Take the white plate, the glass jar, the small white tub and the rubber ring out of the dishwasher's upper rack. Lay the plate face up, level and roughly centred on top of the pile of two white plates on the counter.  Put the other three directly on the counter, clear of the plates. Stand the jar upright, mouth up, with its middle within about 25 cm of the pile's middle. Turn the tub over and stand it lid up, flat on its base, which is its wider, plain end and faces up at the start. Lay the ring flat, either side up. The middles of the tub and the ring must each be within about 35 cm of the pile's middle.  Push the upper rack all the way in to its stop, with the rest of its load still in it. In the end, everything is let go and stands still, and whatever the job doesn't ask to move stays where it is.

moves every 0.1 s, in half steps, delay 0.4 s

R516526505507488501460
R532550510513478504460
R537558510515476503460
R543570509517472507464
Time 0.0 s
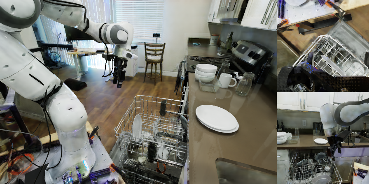C529 R468592428482595474459517590085e413497351

R547576512519468506473
R542566512518470504483
R545570513519468506492
R546572514521466505500
R541564515518470504500
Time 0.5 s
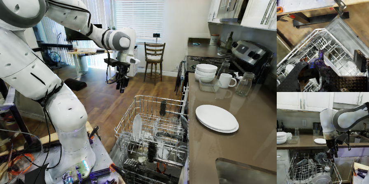C529 R473600430483596480448509585049e416496352

R541568515519468506500
R545572517521466505500
R541564517519470506500
R541570517520468508500
R542574521522466507500
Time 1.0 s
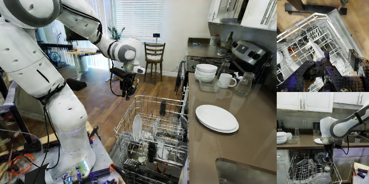C529 R481613431484598487433498574036e423495357

R538564521521470505500
R540568520522470507500
R540566520519470506500
R541564519519472506500
R534546518513480504500
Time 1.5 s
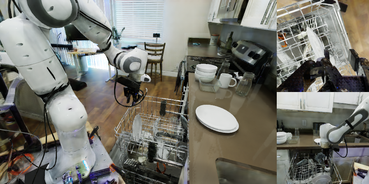C529 R489626433482598495419489558036e433495363

R533538519513484504500
R531530520513486502500
R530526518513486502500
R529524517510488502500
R528520515510490502500
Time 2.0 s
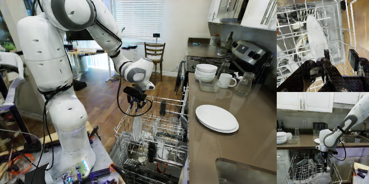C529 R494637435479598501411481542036e443497370

R527518513510490502500
R528516510509492500500
R528516510509492500500
R526516511507492501500
R523510510507494501500
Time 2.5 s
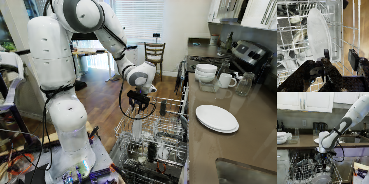C529 R497642436477597504409477534036e448498374

R521506510504498500500
R518502509
R517500507
R516498505
R514498506
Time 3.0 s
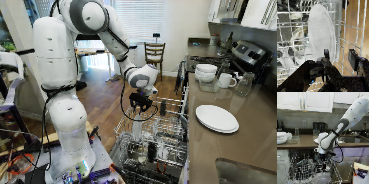C529 R498645437476597505407476529036e451500376

R513498504
R508500503
R505502502
R500502500
hold
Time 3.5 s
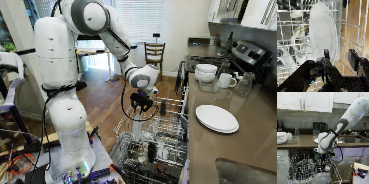C529 R500645438477597506407476529036e452500376

hold
hold
hold
R492520502
R484542504501498497500
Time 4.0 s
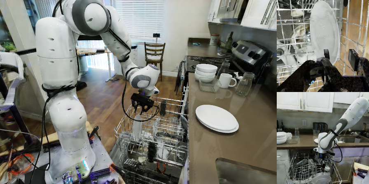C529 R501645438477597507407476529036e452500376

R484542504
R475550504
R473548505498498496500
R473546505
R477532503
R479528504
R481524503498500496500
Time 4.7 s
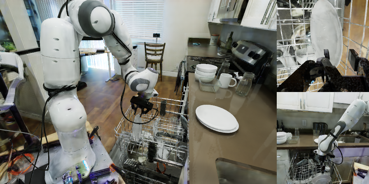C529 R500650438477597507407476528036e455502379

R481522503
R481522503
R480520501
R481520503
R481520503499500498500
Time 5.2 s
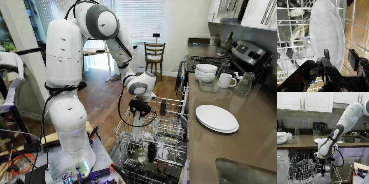C529 R498657439479598507406478528036e458504383

R483514502
R483508502
R485502501
R487500500
R487500500
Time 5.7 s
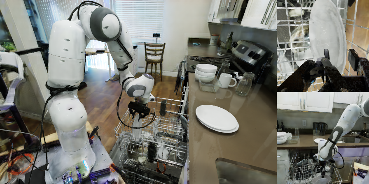C529 R497661439480598506406479527036e460505384

R487500500
R488498499
R491498500
R496496500
R499496498
R500494500
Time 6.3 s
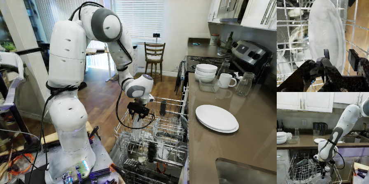C529 R496662439480598506406479527036e460506385

R500494500
R500494500
R499496498
hold
hold
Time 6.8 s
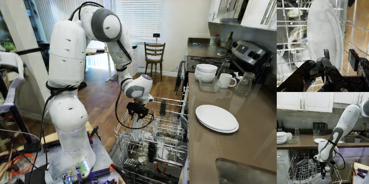C529 R495662439480598506406479527036e460506385

hold
hold
hold
R500500500500500500464
R500500500500500500464
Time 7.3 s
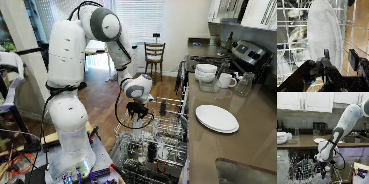C529 R495662439480598506406479527036e459505385

R500500500500500500467
R500500500500500500477
R500500500500500500486
R500500500500500500493
R500500500500500500493
R500500500500500500493
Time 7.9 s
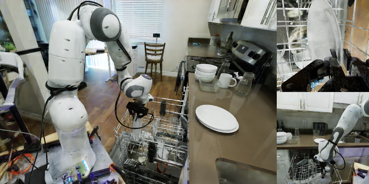C529 R495662439480598506406479527011e459505385

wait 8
R500478500
R500458500
R494412501
R486370503
R481336503
R476320501
R479364495
R484414490
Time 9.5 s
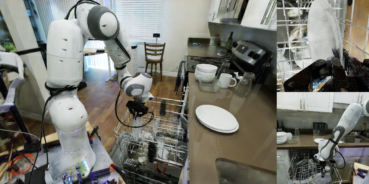C529 R495658440480598506406479528007e456504382

R491460487
R494488489
R500496496
R505498502
R506496503
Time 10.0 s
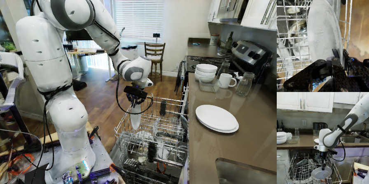C529 R492634441481598508406480528007e441496370

R507496505
R507496505
R507496505
R505498504
R504500503
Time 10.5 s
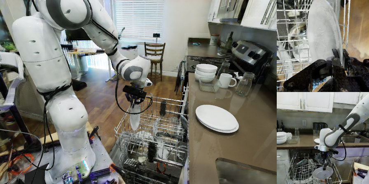C529 R491634440481598506406480528007e439496368

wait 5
R508482503494500485493
R515460503489502470493
R519440506484504456493
R518426509485506449493
R515418508488506446493
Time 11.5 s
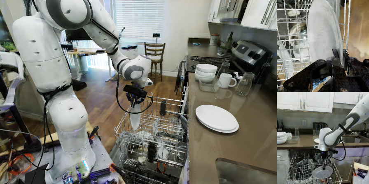C529 R492633440481598506406480528007e440496368

R515418503488506446493
R517422493486506447493
R521424484484506447493
R529428483482506448493
R537430481481506447493
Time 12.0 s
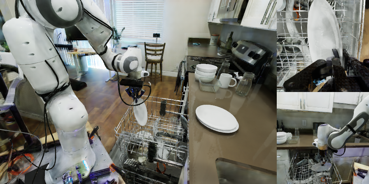C529 R496625441503600495405505530007e434495365

R546434480481506447493
R555438480481506447493
R566446475482504448493
R577452471482504448493
R584460467481504451493
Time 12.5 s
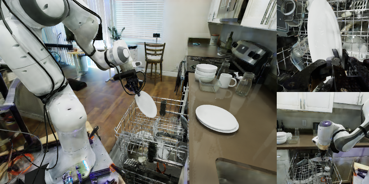C529 R502611440538591482414542530007e424495362

R587468468482504453493
R564484480485502467493
R563490483486502469493
R567490481486502469493
R563492483487500471493
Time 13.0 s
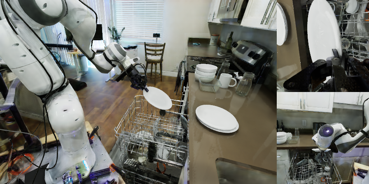C529 R516601435565570470435572526007e422495364

R568496478487500475493
R571500476489500479493
R578502473488500481493
R558506481492500489493
R559514478493498495493
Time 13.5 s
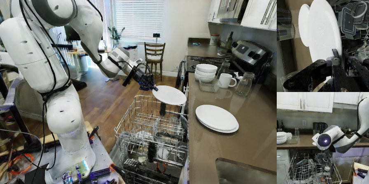C529 R530596429578551463454586521007e428495368

R562516477
R574516468496498500493
R558518477
R559524478
R562528481500494504493
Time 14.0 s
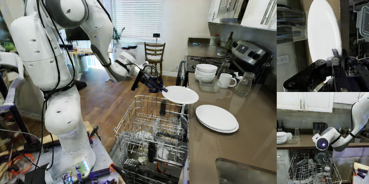C529 R544595423583539460465592518007e436496371

R574528477501494506493
R557528484501494506493
R559530483502494508493
R563530483502492508493
R573530480502492508493
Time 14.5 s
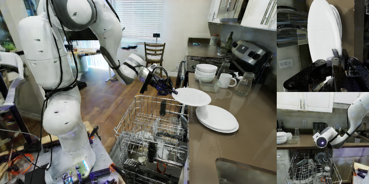C529 R557595416583536458468593516007e443497371

R556528487502492508493
R558530486502494508493
R562532486502492508493
R569532485502492508493
R555530489502492508493
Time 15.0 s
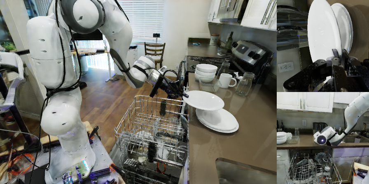C529 R570596409583535458468593516007e450498371

R546540494503494510493
R534548500503492510493
R528550506503492510493
R524550508502492508493
R514540511502492508493
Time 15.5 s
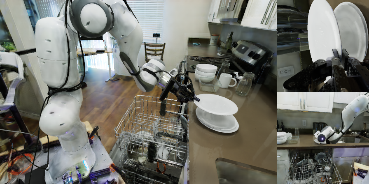C529 R583597403583535457469594516007e458500370

R507540514502492508493
R501538515504492507493
R498538514504492507493
R498538513504492507493
R498538513504494507493
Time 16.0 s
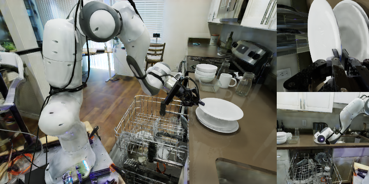C529 R589602400583536457468593516007e464503370

R496540513502494508493
R496534513502494508493
R494528514501494506493
R493522513503494505493
R493518513503494505493
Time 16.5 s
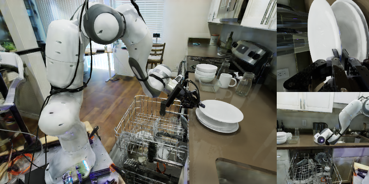C529 R590606400583536458468593516007e466504371

R490518512501494506493
R490518512501494506493
R490516512501494506493
R491512509501494506493
R493508504
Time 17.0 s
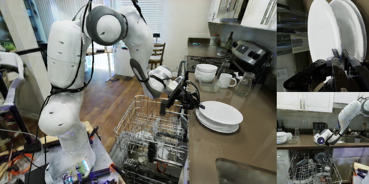C529 R590607401583536458467593516007e468505371

R494502501
R495500498
R495498498
R496496497
R496494497
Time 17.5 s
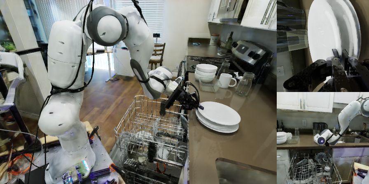C529 R590610402583539461465592517007e468505371

R497494499
R497494499
R497494499
R497494499
R499496498
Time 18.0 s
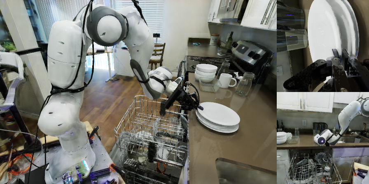C529 R589610402583540461464592516007e468505370

hold
hold
hold
hold
R499498498500502500514
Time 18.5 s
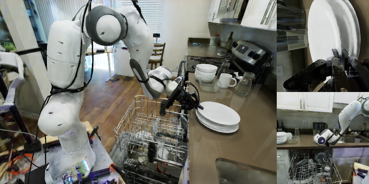C529 R589609402583539461464592515007e468505370

R500494500500502500505
R500492500500502500512
R499496498
R497502499501502502505
R497508499
R496512497
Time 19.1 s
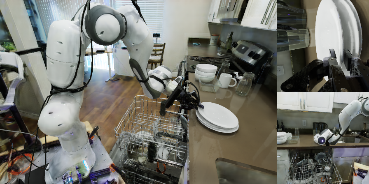C529 R589608402584539461465592515015e467504370

R495512498
R495512498
R497512499
R497510499
R500508500
R501506502
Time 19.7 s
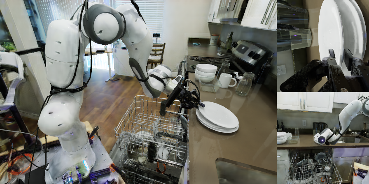C529 R589607402584538461465592515019e466504370

R502506504
R502504504
R502504504
R504504503
R504504503
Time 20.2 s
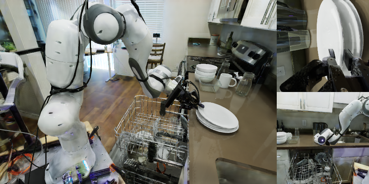C529 R589607402583539460464592516019e466504370

R504502503
R504500503
R504498503
R504498503
R481488515
R457476525
R433468535504502498540
R413458536505504497540
R406464524517512498540
R408476510526522498540
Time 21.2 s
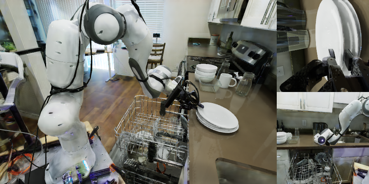C529 R588608403583540461464592516019e466504370

R414490500537528497540
R419504497541532497537
R422512498546532498528
R424516501549532499519
R424514501549532499510
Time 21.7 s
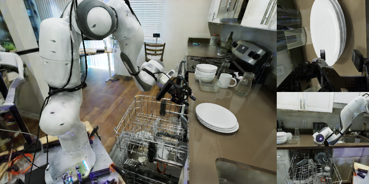C529 R577605411580546461463589528053e459501371

R424512501548532497500
R424512501548532497500
R422514502548532497500
R424516501546534498500
R427518498546536498500
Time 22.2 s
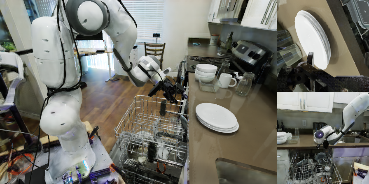C529 R566607414571558461470575559085e452499371

R430524496545538499500
R435528493543540500500
R440534488540544499500
R446538487538546500500
R451544485535548502500
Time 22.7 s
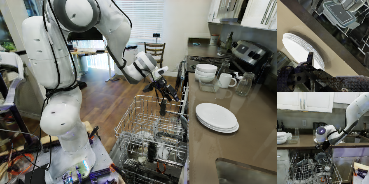C529 R557609418564569467482555581085e447497369

R455548483533550503500
R463554481531550504500
R469560480530552505500
R476568479528554506500
R479574477527556509500
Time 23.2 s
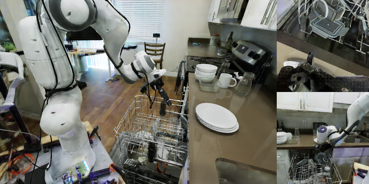C529 R548615419555579471507530595085e444497369

R484576479525556509500
R488574481525556509500
R491572482525556509500
R492572484525556509500
R492572484524556508500
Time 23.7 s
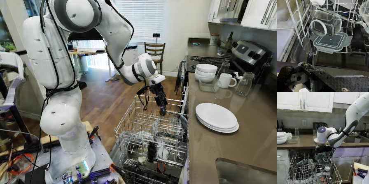C529 R544623417543585471535514593085e448498369

R491574482523556509500
R491576482523556510500
R490576480523556510500
R491580478523556510500
R490582476523558510500
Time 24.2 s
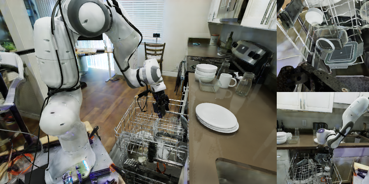C529 R543634415530592474563502578085e456500370

R489592470523556510500
R490598464523556509500
R489580470515542508500
R485586467511534508500
R483586468508528507500
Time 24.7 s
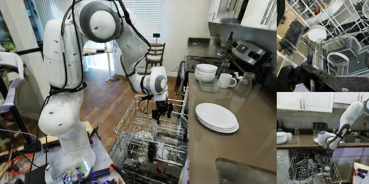C529 R543646413517597481584496554085e465504370

R486588469507524505500
R487576471505520504500
R488570477502514504500
R490562485499510503500
R490556489498506501500
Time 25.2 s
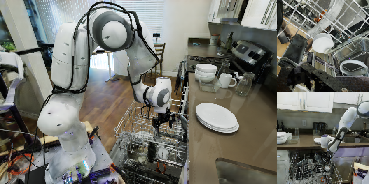C529 R543659408510599488594494534085e475509369

R489550492
R487544493
R487538493
R489534492
R488532490
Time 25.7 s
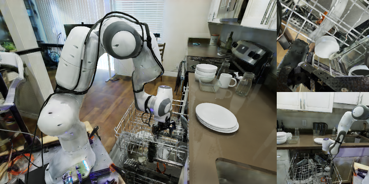C529 R543670404508599491596495528085e482514369

R488532490
R486530491
R487524493
R486518494
R486514494
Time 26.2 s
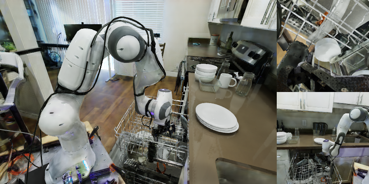C529 R544674404508599491596495528085e485517371

R486512494
R486512494
R486512494
R488508495
R493504495
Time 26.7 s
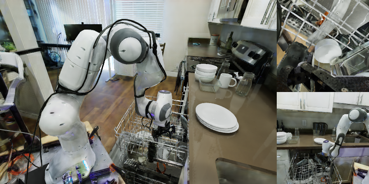C529 R544676404508599491596495528085e486518371

R496500497
R496498497
R497496499
R497496499
R497496499
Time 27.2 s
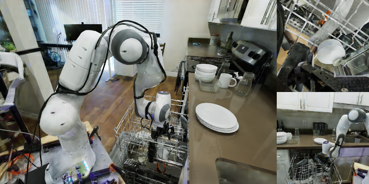C529 R542678403508599489596496527085e487519372

R497496499
R497496499
R499496498
R500496500
R502496499
R503524492495502503500
R506552486492504506500
R506554486492504506500
R508570489492504506500
R512576494494504505500
R514566497495502503500
R514564497
R516556496
R516552496
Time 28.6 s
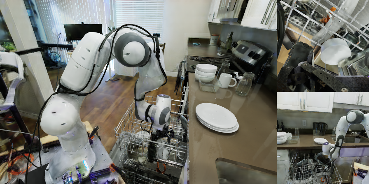C529 R541683400505599487597498525085e489522374

R515544499
R515540499
R515536499
R514536497
R514536497
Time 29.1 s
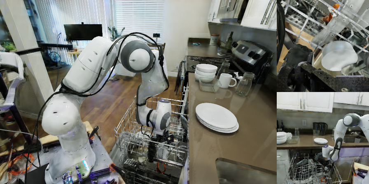C529 R541691398504599485597500525085e493528376

R513536495
R512532498
R511528503
R510524506
R510520506
